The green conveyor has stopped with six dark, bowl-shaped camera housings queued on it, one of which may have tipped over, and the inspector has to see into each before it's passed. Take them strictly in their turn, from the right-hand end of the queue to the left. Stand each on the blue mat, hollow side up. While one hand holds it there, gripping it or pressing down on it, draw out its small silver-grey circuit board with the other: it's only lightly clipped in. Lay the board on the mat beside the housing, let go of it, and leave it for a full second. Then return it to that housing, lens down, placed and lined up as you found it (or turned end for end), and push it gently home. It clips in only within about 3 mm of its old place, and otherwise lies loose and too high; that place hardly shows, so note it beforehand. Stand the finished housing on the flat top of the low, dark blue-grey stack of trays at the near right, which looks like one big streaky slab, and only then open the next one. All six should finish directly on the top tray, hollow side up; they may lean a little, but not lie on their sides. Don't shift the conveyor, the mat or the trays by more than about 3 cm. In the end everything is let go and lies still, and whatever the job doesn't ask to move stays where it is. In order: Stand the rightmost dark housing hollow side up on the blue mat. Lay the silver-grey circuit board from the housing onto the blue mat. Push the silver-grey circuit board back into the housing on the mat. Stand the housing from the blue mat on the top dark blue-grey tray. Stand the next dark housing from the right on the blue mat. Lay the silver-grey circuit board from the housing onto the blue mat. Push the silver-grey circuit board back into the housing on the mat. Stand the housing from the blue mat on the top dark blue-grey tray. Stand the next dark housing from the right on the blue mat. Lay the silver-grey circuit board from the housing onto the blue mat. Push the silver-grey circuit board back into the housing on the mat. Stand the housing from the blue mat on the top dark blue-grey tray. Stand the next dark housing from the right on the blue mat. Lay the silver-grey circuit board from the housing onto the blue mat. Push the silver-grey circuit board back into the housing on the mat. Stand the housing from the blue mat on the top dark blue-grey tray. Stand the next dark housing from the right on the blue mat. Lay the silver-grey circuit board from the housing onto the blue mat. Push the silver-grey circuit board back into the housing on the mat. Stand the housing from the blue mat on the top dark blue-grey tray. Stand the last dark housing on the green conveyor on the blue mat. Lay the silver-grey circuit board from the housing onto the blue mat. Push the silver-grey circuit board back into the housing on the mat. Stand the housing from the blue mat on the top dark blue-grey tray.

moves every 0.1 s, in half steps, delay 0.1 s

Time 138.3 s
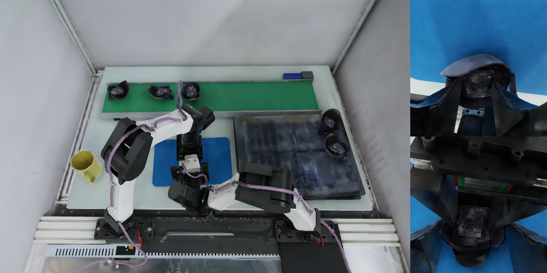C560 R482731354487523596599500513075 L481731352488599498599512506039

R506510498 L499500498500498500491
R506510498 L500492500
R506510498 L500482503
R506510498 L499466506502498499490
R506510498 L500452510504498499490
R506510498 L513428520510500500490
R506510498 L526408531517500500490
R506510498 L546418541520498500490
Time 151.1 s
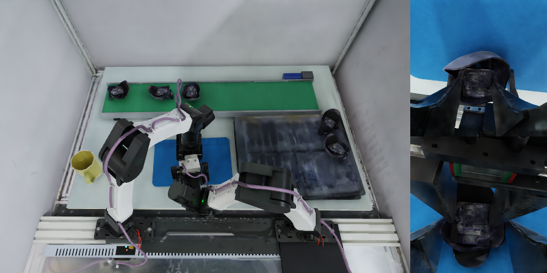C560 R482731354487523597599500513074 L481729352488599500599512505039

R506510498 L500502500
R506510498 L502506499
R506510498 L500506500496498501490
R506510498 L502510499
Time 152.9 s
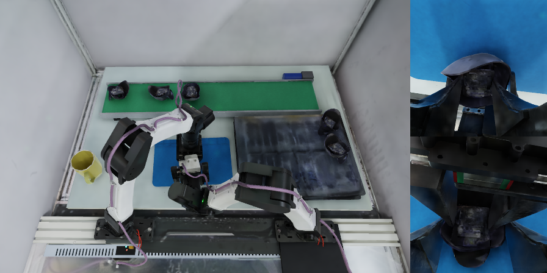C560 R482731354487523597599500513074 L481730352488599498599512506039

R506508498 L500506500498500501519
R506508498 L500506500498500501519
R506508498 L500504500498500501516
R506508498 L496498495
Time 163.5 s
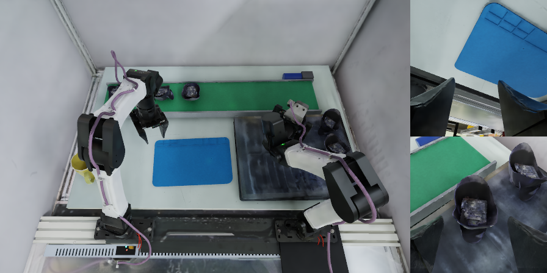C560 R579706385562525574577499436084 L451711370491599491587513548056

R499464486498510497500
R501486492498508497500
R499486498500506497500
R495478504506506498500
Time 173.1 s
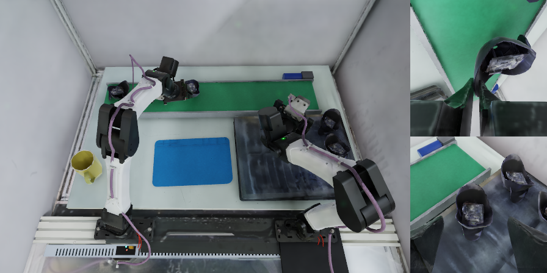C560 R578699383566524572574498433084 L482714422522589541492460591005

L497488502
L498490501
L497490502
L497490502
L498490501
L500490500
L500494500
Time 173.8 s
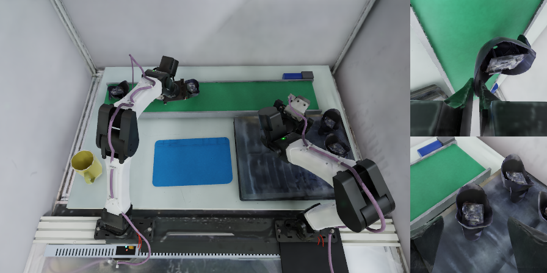C560 R578699383566524572574498433084 L482713422523588541492459591005

hold
L498504501
L500506500
L500506500
L500506500
L498506501
L498506501
L500506500
L501506502
R483504498500484500500 L501496482500510500496
R465508494500468500500 L499488463500520500496
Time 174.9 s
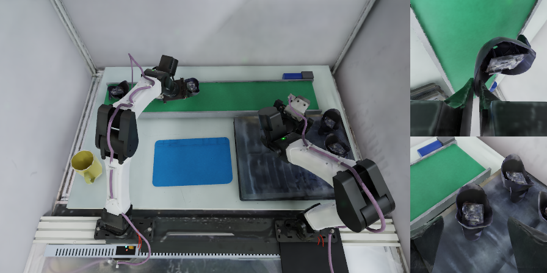C560 R578699383565524572574498433084 L482712422523588542492459591005

R450508493500454500500 L498490434498534501496
R440490497505448504500 L501486412500544500496
R449478509509458506500 L501486424502540499496
R446480508509458506500 L499494423502542499496
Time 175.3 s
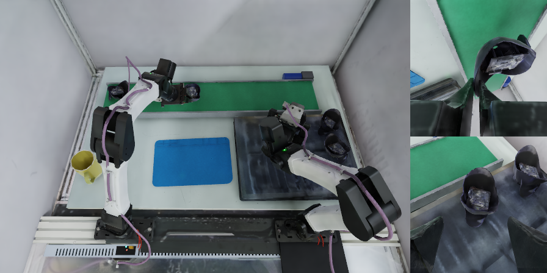C560 R573703379552527581585494448084 L482711413527589538504460592005

R442486506508454504500 L499500423502546499496
R450488503508460504500 L498508431499540498496
R447484503508456504500 L499506423499544498496
R444480505509454506500 L500502417500546497496
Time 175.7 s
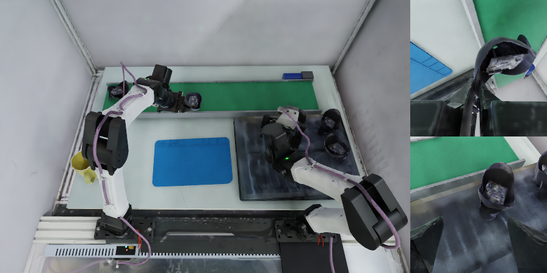C560 R567705379535527589593494465084 L481711403533589532521460589005

R450482503509460506500 L499504423499540498496
R444484502509456506500 L499502416498544497496
R438484501509452506500 L498504411498548497496
R447482503509458506500 L498510418496542498496
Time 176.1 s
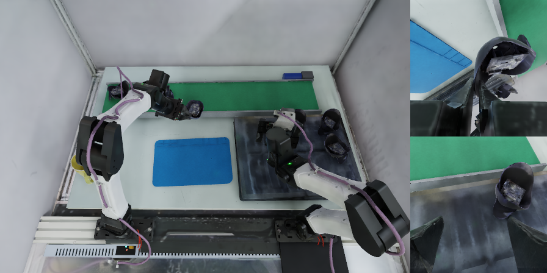C560 R560707378516529594599495485084 L481711391539588526539458582005

R443480501509456506500 L497510410493544498496
R440478500510452507500 L496508405493546498496
R448478501509458506500 L498508414493540498496
R446478498510456507500 L499510406493544498496
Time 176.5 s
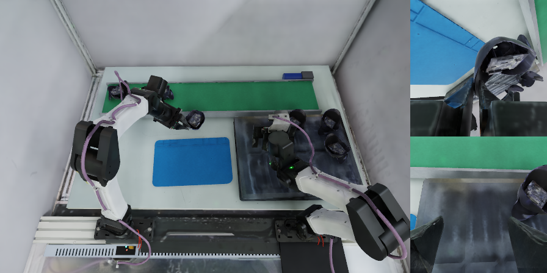C560 R553708376496530595600496506084 L480712380543589518554459574005

R444476499512454506500 L500510400493548498496
R453476501512460506500 L500512410492542499496
R450476500512456506500 L502518403492546499496
R444474499513452508500 L504524399490550497496
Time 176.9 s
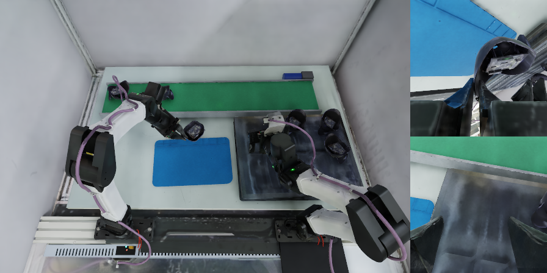C560 R547710375480531593598498522084 L479713372544589512564460565005

R453476501512460506500 L506526408490544497496
R448480497512456506500 L505544421490546497496
R442484496509450506500 L505562434492550496496
R453482498510458507500 L506556448492542496496
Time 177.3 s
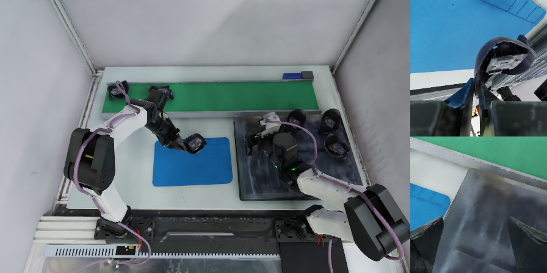C560 R540710373460531587591500542084 L478717361545589501577461550005

R448482497512454506500 L508566461492534496496
R440476493513450508500 L508572474492524496496
R432476493513442508500 L509558478491518494496
R430474493513438508500 L510540480491512494496
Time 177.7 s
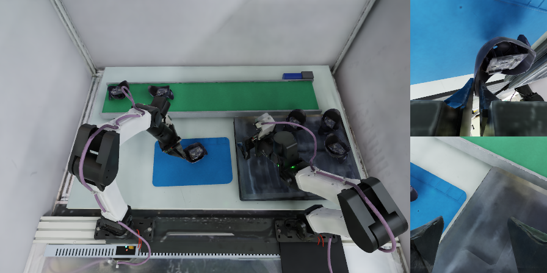C560 R535713371446532578582502557084 L478725358544590496583461541005

R426466495517436510500 L511522482491510494496
R422454499521434512500 L511514482491506494496
R420446503522434513500 L509514478489506496496
R421448502522434513500 L509514478489506496496
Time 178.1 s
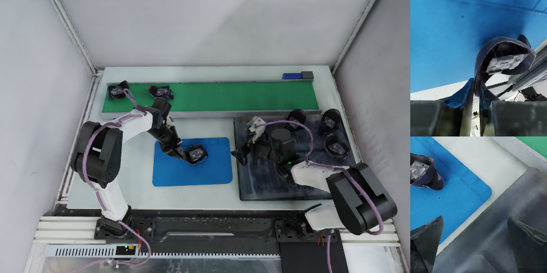C560 R526718367427535559564506576084 L478727358545589496583460539005

R423450501520434513500 L506514478490506497496
R428458497520434513500 L504510482492504499496
R430462493518434511500 L502508486493502500496
R432472486514434509500 L499506488
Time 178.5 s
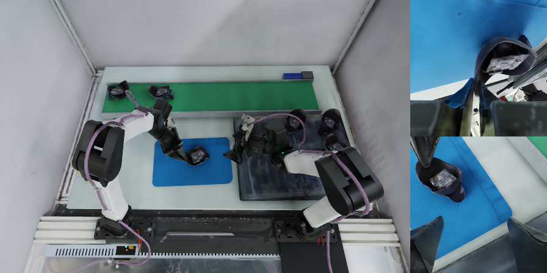C560 R515717367411530534537505593084 L479728357547588492583459538005

R434478482512434509500 L498506491
R436484481509434508500 L495504494
R436490475506434508500 L496504495
R442492473506438508500 L496504495
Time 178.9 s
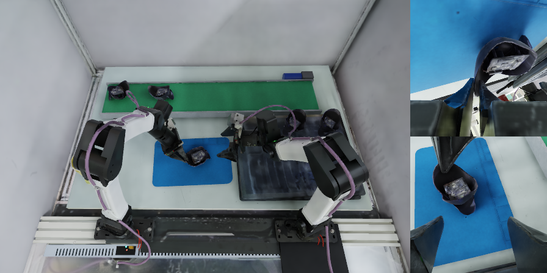C560 R507717366404528510511504599084 L480728356547588492583459538005

R456490475504448509500 L496504495
R468492477503458508500 L496504495
R474492479503468508500 L496504495
R477490482503474508500 L496504495
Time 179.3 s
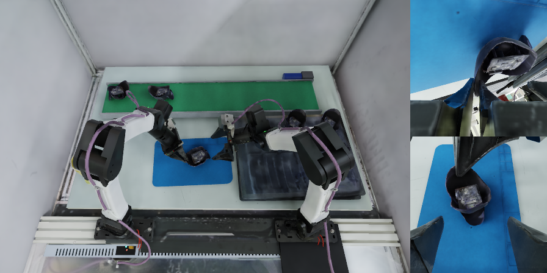C560 R502719364404528493494503600084 L480728356547588492583459538005

R478490487503476508500 L496504495
R477488492503478508500 L496504495
R476486495503480510500 L498504497
R480486493502482509500 L498504497
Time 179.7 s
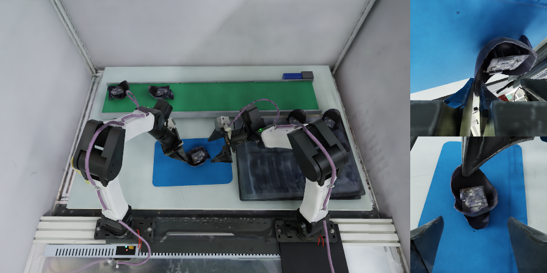C560 R500722363405528486486503599084 L480728356547588492583459538005

R484482492502484509500 L498504497
R486478498503488510500 L498504497
R489474498503490510500 L498502497
R490474500503490510500 L498502497
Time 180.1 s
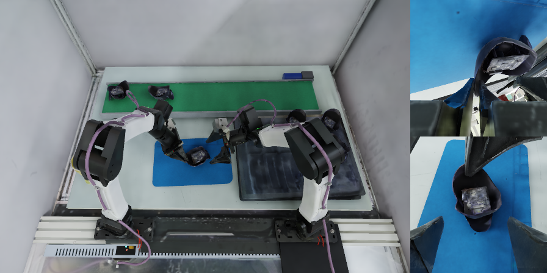C560 R499723362406528483483504598084 L480728356547588492583459538005

R490474500503490510500 L498502497
R490474500503490510500 L498502497
R491476502502492509500 L499502496
R494486499501494504500 L499502496
